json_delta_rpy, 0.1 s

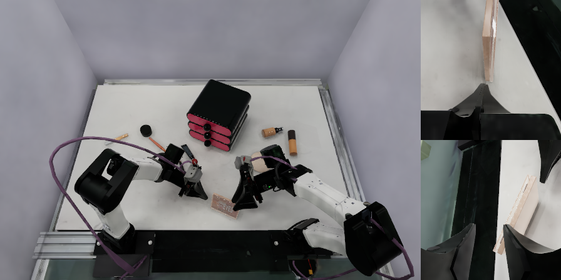R 111 -73 132, -27 91 -32, 85 7 -52, 31. L 158 31 52, -39 -88 -27, -92 35 19, 0. Camera -147 7 965, 51 0 -86, 0 -100 0

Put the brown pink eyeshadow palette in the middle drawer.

{"left": {"rotation": {"roll": -0.1, "pitch": 0.1, "yaw": -0.1}}}
